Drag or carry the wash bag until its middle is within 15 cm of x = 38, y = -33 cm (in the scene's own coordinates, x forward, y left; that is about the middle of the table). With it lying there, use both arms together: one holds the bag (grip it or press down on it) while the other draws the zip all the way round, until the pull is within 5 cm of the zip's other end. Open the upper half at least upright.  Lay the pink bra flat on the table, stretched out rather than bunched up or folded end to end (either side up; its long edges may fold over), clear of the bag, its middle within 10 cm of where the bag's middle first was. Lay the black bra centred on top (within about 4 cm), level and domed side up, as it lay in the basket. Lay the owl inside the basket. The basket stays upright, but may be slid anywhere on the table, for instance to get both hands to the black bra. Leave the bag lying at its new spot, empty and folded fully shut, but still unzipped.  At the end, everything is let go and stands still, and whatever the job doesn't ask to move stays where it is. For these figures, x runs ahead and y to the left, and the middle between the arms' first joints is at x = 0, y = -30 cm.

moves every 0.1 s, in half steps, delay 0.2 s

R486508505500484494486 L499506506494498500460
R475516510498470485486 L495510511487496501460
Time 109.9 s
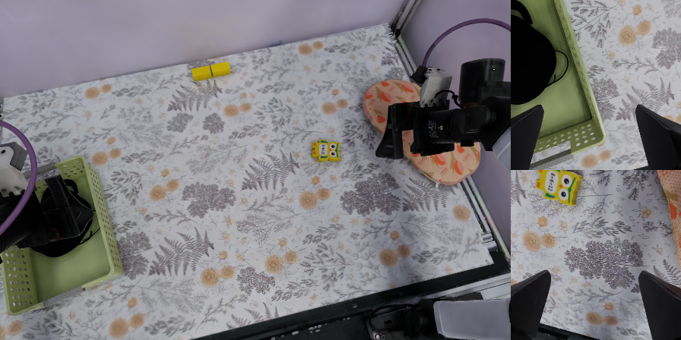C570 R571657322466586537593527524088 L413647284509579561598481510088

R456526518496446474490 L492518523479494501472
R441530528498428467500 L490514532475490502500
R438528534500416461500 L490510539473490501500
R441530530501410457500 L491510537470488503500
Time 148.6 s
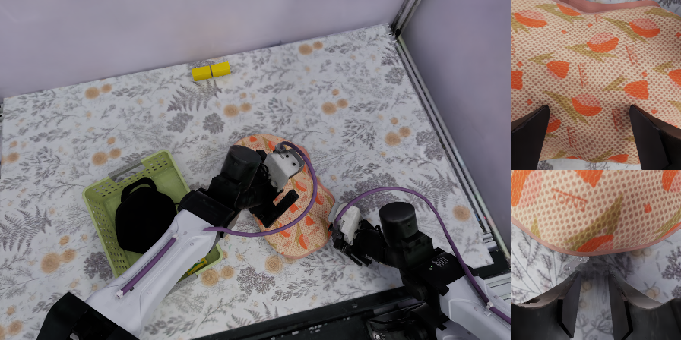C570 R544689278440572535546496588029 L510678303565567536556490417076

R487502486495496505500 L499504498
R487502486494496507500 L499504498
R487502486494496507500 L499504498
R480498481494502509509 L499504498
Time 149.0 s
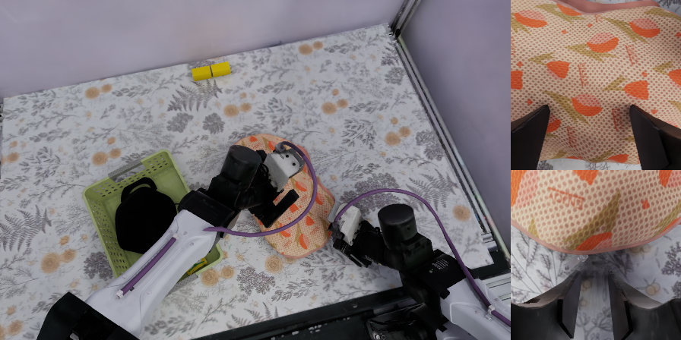C570 R545689278442573537549495587029 L510678303565567536556490417076

R475496475494510509509 L499504498
R470492472494520509506 L499504498
R471488476492530508500 L499504498
R475482494496530509500 L499504498
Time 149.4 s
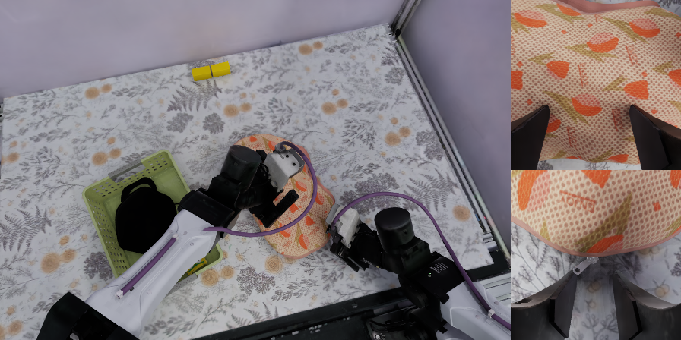C570 R543689276442573536550498586038 L510678303565567536556490417076

R477476511501526513500 L499504498
R479472526504518516500 L499504498
R476466531508510517500 L499504498
R474466528511504515500 L499504498
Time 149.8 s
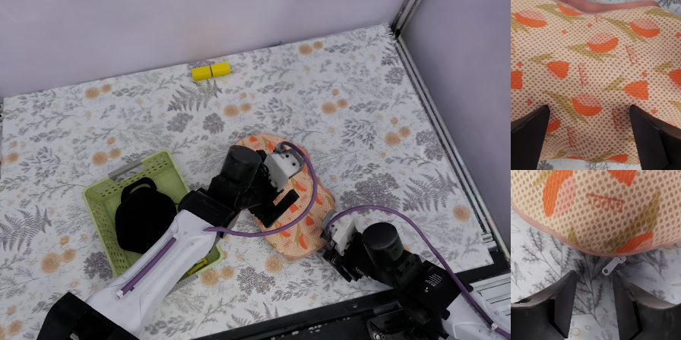C570 R540690272445574539559502581038 L510678303565567536556490417076

R472466528513502516500 L499504498
R472464528513500516500 L499504498
R474464528513500516500 L499504498
R474466528513500514500 L499504498
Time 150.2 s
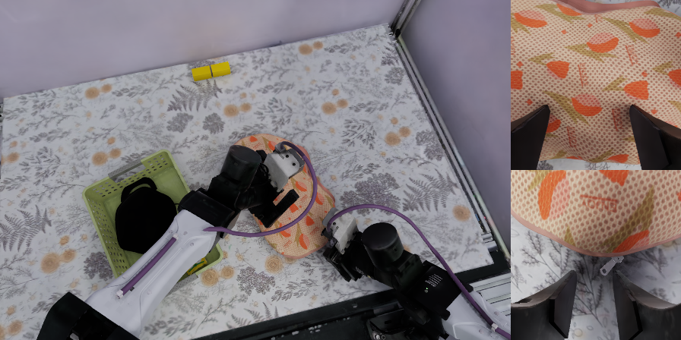C570 R540689272445574539561503579038 L510678303565567536556490417076

R472464528513500514500 L499504498
R475466527513500514500 L499504498
R478470521512500511500 L499504498
R483476516508500508500 L499504498
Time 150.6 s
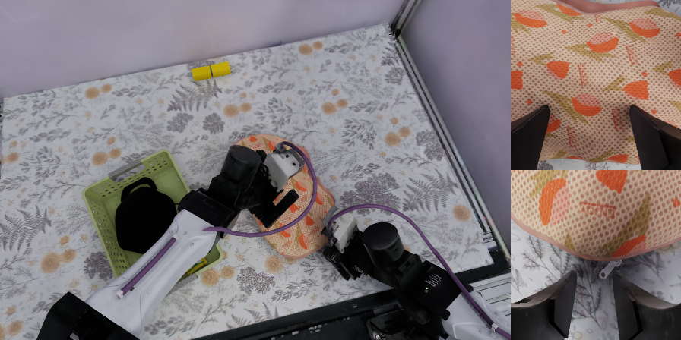C570 R539688273444572541561503579038 L510678303565567536556490417076

R489482512505500505500 L499504498
R494490507 L499504498
R498496501 L499504498
L499504498
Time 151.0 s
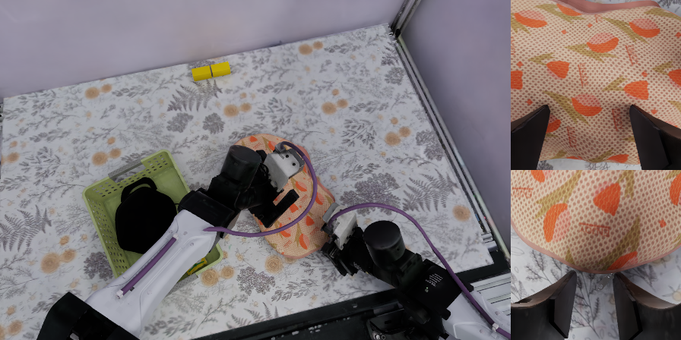C570 R537685276441568544561502579038 L510678303565567536556490417076

R503504497 L499504498
R503504497 L499504498
R503504497 L499504498
R503504497 L499504498
R503504497 L499504498
R503504497 L499504498
R503504497 L499504498
R503504497 L499504498
R503506497500502498500 L489524487492500508500
R505506497 L482544475484500513500
R506508500500504498500 L479552470482498514500
R510510501 L473558466480498515500
R512512503502500499500 L472562464477498517500
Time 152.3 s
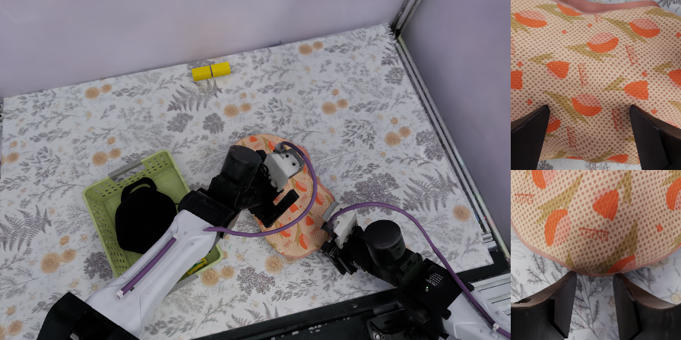C570 R536685276441567545562502579038 L510678303565567536556490417076

R512512503504494499500 L471566460475498518500
R512512503504486499500 L471566462477498519500
R510514502506478500500 L473564462477498517500
R504512501506466501500 L473564462477498517500
R500510498506456501500 L473564462477498517500
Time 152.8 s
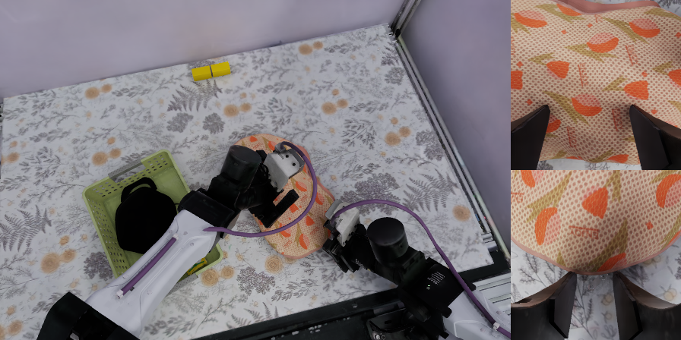C570 R538685278442567545562501578038 L510678303565567536556490417076

R499508498505450503500 L473564462477498517500
R496498501507448504500 L473564462477498517500
R491488510509450506500 L473564462477498517500
R493486513509452506500 L473564462477498517500
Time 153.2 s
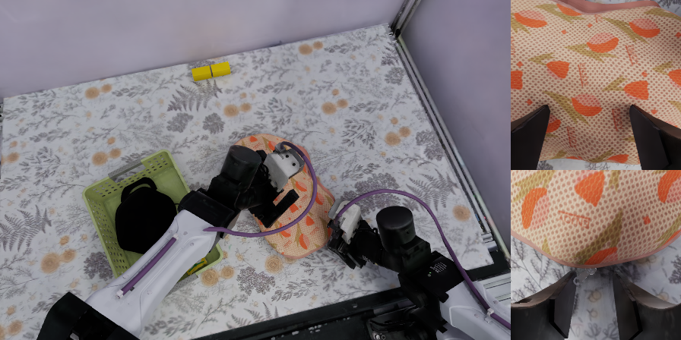C570 R541688278437569537552501586038 L510678303565567536556490417076

R495488513507456506500 L473564462477498517500
R498490516507458506500 L473564462477498517500
R499490520507460506500 L473564462477498517500
R501490521507462506500 L473564462477498517500
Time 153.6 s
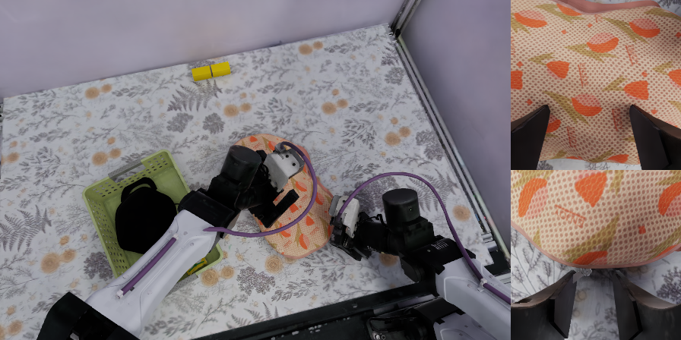C570 R542688281432569525536502593038 L510678303565567536556490417076

R499490518507462506500 L473564462477498517500
R500492515505462505500 L473564462477498517500
R499492512503462505500 L473564462477498517500
R499492510501462504500 L473564462477498517500
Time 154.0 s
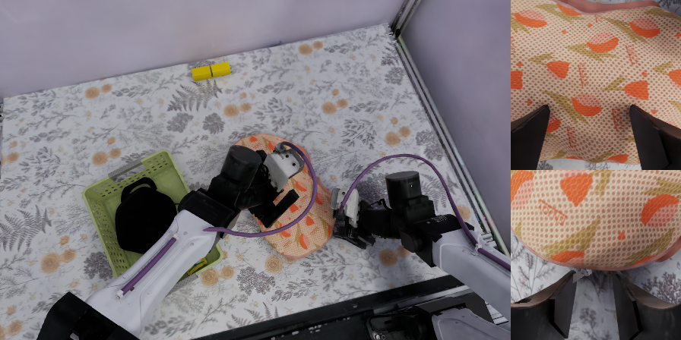C570 R544688285429569515523502597038 L510678303565567536556490417076

R498492508501462502500 L473564462477498517500
R499492506500462502500 L473564462477498517500
R497492505500460502500 L473564462477498517500
R497492505499460504500 L473564462477498517500
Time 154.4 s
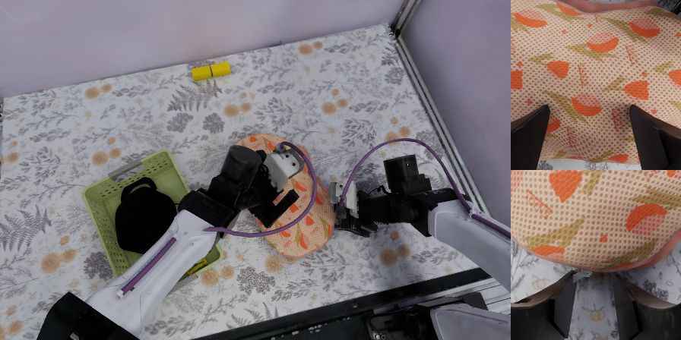C570 R545688289429570504508502600038 L510678303565567536556490417076

R495492503499458504500 L473564462477498517500
R495490503499458506500 L473564462477498517500
R494490500497456503500 L473564462477498517500
R494490499497454503500 L473564462477498517500
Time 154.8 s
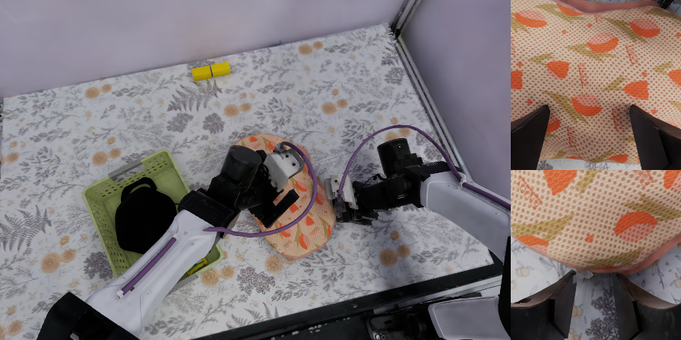C570 R545688293431572492490502600038 L510678303565567536556490417076

R494490499498452501500 L473564462477498517500
R494492499498450501500 L473564462477498517500
R491492502498448500500 L477554467480500515500
R489494503497448497500 L482544473482500512500
